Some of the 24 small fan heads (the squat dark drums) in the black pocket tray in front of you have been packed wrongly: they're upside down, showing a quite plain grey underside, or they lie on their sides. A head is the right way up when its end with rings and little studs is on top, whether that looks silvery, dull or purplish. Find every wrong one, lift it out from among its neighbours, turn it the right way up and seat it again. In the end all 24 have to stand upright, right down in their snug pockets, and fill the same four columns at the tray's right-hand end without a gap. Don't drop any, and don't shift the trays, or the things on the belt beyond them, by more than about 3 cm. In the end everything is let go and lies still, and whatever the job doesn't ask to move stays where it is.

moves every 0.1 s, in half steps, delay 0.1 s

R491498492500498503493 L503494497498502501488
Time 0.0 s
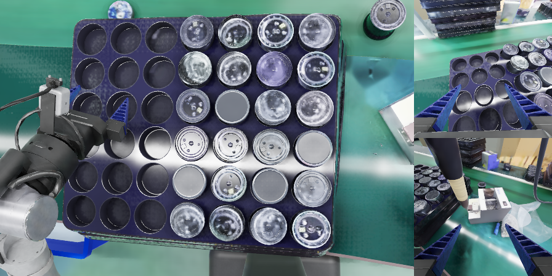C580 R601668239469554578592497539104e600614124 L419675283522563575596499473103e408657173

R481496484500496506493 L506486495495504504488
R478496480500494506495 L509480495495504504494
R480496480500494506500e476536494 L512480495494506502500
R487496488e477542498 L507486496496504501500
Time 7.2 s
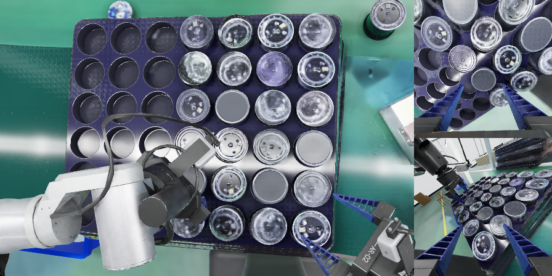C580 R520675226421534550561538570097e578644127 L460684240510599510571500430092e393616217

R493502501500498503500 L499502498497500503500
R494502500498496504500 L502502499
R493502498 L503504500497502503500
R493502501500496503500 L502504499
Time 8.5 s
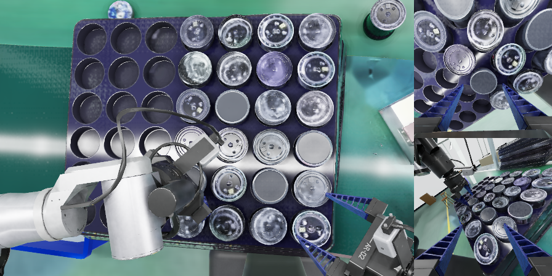C580 R518675226418532547557541571097e579645130 L460689239508599507570499429092e394615218

L503520500
L502522496
L500518497
L502514499
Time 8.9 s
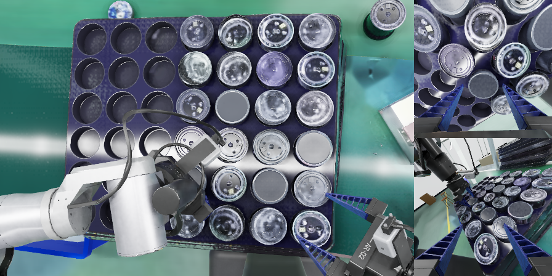C580 R518675226418532547557541571097e579645130 L460692239508599507570499429092e395617218

L502508499
L502508499
L502512499
L502514499
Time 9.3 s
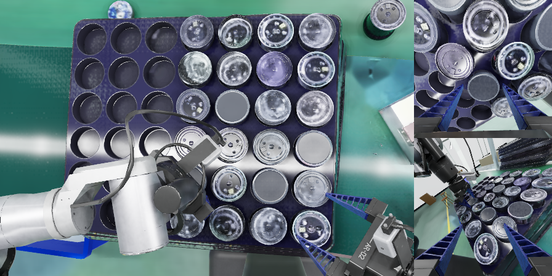C580 R518675226418532547557541571097e579645130 L460694239508599507570499429092e395618218

L502510499
L502504499
hold
hold
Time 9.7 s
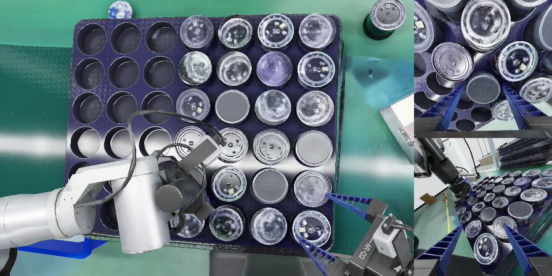C580 R518675226418532547557541571097e579645130 L460696239508599507570499429092e395619217

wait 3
L500502500498502501463
L500502500498502501463
L497500500500500500477
L499500498500500500486
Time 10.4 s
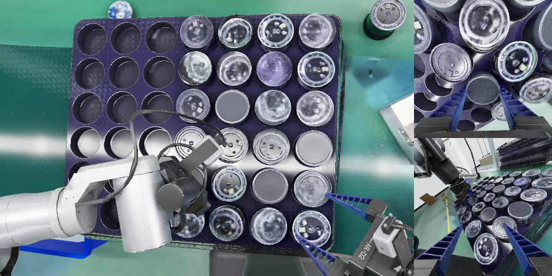C580 R518675226418532547557541571097e579645130 L460696239508599506569499428069e395619218

L500494500500500500486
L500490500500500500486
L501482502
L498476501
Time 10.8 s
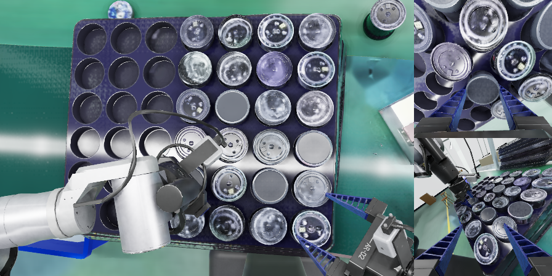C580 R518675226418532547557541571097e579645130 L460695239508600506570499428069e395618218

L500468503
L500464503
L500454503
L500448503
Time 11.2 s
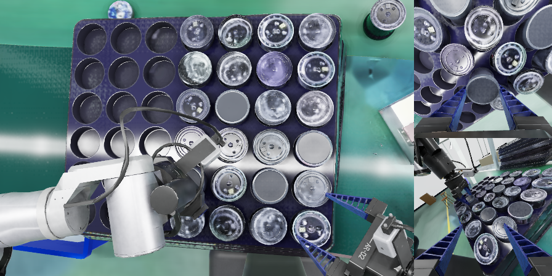C580 R518675226418532547557541571097e579645130 L460688239508600506570498428069e395615219

L501440504
L501436504
L507446505500490503490
L511458504497480505490
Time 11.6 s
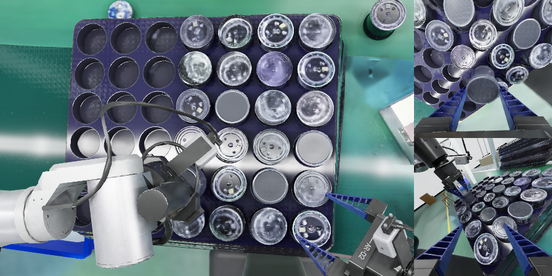C580 R518675226418532547557541571097e579645130 L460677239507600505571498430069e395609221

L520470502492474506490e532470535
L524478501491468508490e541464539
L531486500492466509490
L536488499492464509490
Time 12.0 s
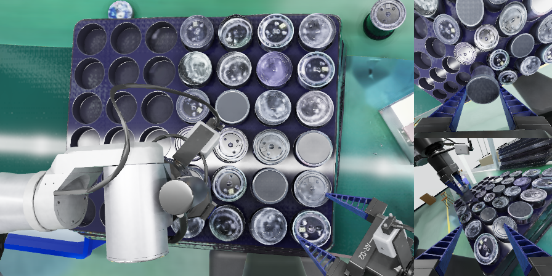C580 R518675226418532547557541571097e579645130 L464671238502600500585499447069e402604228

L543492495489466509490
L546494495489466509490e559470536
L550496494489464509490e561462532
L551498499492464509490
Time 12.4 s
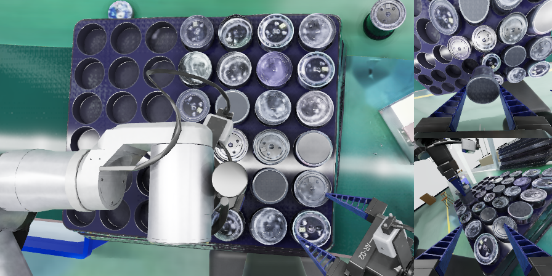C580 R518675226418532547557541571097e579645130 L474669236496600492596502472069e415602236

L556500495492466509490
L557502494491466511490
L560504494489464509490e567476517
L559504492489464509490e564472514
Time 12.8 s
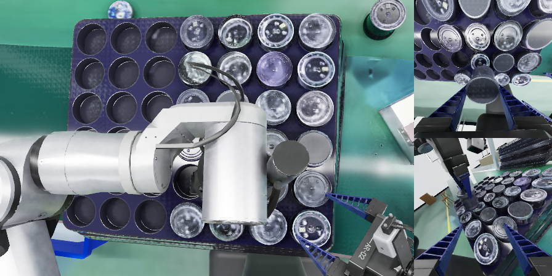C580 R518675226418532547557541571097e579645130 L484669235492599485600507494069e427601240

L558504498492464509490
L562504492489464509490
L560504491489464509490
L558504491492464509490e558492501
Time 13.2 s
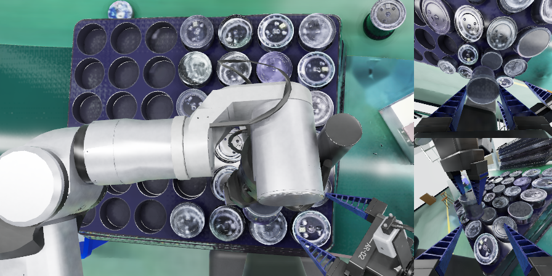C580 R518675226418532547557541571097e579645130 L499670232491596473596515523069e442599243

L555504490492464509490e553490497
L555504493491464508490
L531502497494480505490
L527500498494480505490
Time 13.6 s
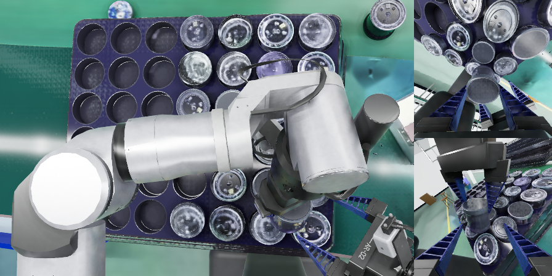C580 R518675226418532547557541571097e579645130 L509671230493594465586523545069e452598242

L530498493492474506490
L526500494494480505490e521492498
L525498495495480504490e516488497
L521498498497478505490
